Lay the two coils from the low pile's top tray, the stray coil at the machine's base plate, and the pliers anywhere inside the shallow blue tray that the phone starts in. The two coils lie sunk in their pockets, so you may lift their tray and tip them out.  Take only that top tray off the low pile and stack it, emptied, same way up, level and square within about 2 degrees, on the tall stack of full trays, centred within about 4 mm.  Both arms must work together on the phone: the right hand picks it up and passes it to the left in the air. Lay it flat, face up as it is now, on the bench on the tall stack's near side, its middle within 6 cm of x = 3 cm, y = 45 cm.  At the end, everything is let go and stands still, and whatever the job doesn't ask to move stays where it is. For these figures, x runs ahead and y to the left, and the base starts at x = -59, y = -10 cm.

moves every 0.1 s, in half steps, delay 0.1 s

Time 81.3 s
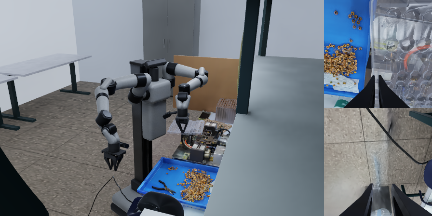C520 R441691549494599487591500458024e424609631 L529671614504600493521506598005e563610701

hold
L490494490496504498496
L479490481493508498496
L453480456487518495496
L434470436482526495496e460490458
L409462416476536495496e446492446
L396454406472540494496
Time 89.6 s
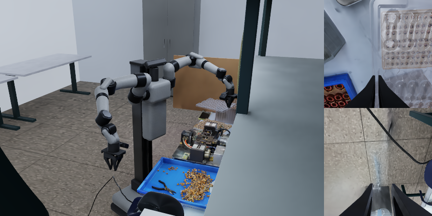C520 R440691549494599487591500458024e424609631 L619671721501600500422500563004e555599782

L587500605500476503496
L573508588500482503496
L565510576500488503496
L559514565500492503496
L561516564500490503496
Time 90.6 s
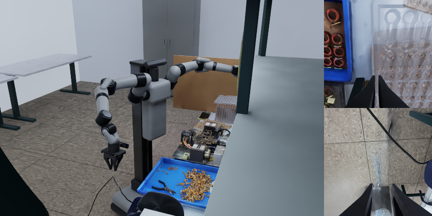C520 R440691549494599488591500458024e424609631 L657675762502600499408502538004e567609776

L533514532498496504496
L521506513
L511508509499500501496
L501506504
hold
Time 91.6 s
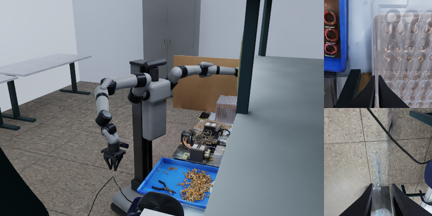C520 R440691549494599488591500458024e424609631 L663679770500600500406500534004e574616770

hold
L501502501
L504504507
L508510514
L507518521501498501496
L503522514
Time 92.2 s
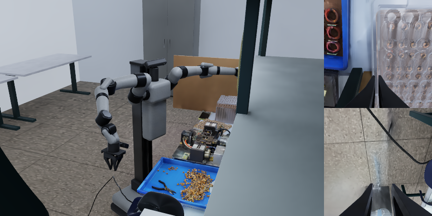C520 R440691549494599488591500458024e424609631 L665679772501600500406501534004e575617770

L500522506
L500514503
L500510503
L500506503
hold
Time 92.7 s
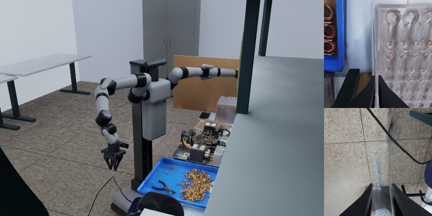C520 R440691549494599488591500458024e424609631 L665682773500600500406500534004e576619768

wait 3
L500504503
L500502503
L498504507
L498504510
L498502510
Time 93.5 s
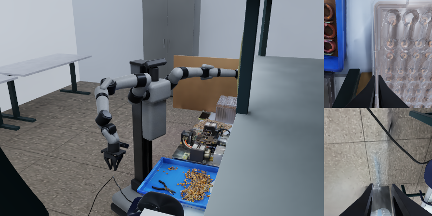C520 R440691549494599488591500458024e424609631 L665683774500600500406500534004e576620768

L496504510
L496502507501502501496
L497500506
L497502506
L497500506
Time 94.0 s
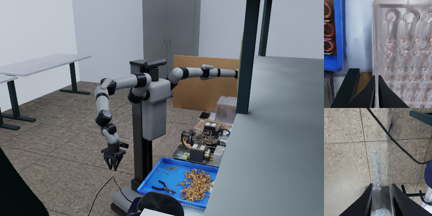C520 R440691549494599488591500458024e424609631 L665683775500600499406501535004e576620769

L497500506
L497500506
L498498504
L498500504
L497500503
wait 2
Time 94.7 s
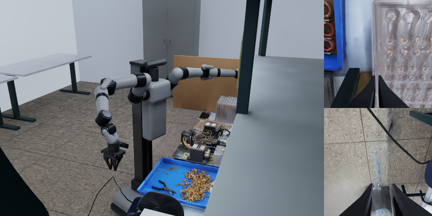C520 R440691549494599488591500458024e424609631 L665683775500600500406501535004e576620769

hold
L496500498
L494498500500498500496
L496500501
L496498501500496497496
L496498501
L496498501500500497496
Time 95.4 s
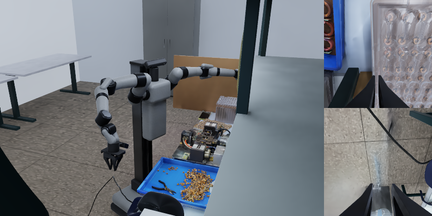C520 R440691549494599488591500458024e424609631 L664683775502600499406502534004e575618770

hold
hold
hold
hold
hold
hold
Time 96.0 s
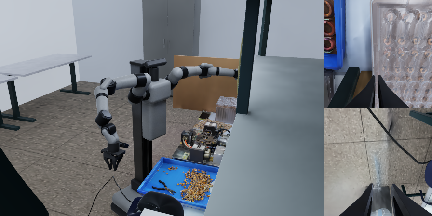C520 R440691549494599488591500458024e424609631 L664683775503600499406503534004e574617771

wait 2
L501498499500500500514
L503498500500500500512
L503498500500500500509
L507496496
L507482496
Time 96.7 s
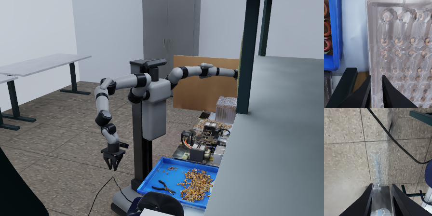C520 R440691549494599488591500458024e424609631 L663684776501600500406501534015e574617771

L507470496
L507448496
L507430496
L498420480497498494500
L484416466496498493500
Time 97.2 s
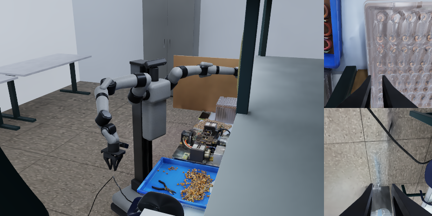C520 R440691549494599488591500458024e424609631 L662677775499600501406499534015e573615771

L470424454497500494500
L467428451497498494500
L471438456497498494500
L478448463497498494500
L488462479497498494500
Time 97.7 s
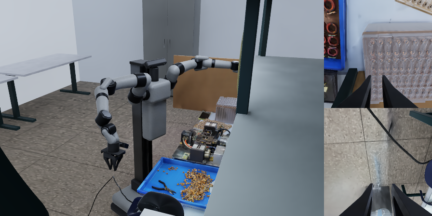C520 R440691549494599488591500458024e424609631 L654664764500600501406500534015e564605778

L495472486497500494500
L501480496
L506486497
L507488499
L507488499
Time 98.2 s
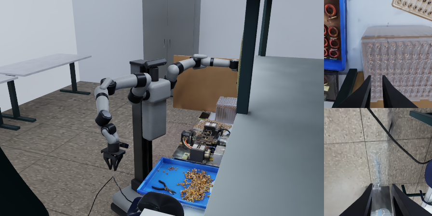C520 R440691549494599488591500458024e424609631 L651661762501600501406500535015e561602779

L507488499
L507488499
L506488497
L506490497
L504494499
L503496500
hold
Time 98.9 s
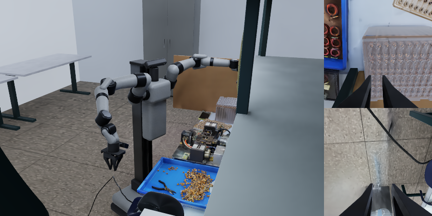C520 R440691549494599488591500458024e424609631 L652661762501600500406501534015e561602779

hold
hold
hold
hold
hold
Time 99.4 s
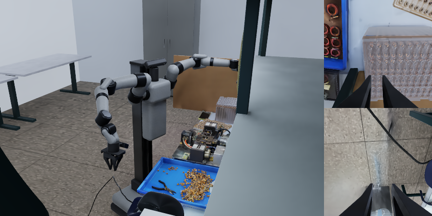C520 R440691549494599488591500458024e424609631 L652661761501600500406501534015e561602779

hold
hold
hold
hold
hold
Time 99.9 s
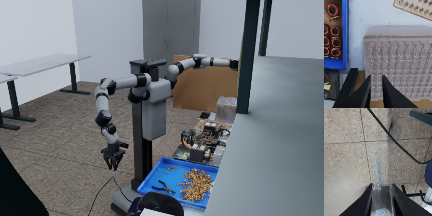C520 R440691549494599488591500458024e424609631 L652660761502600500406502534015e561602779

hold
hold
hold
hold
hold
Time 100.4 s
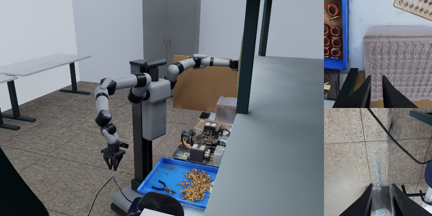C520 R440691549494599488591500458024e424609631 L652660761502600500406502534015e561602779

done
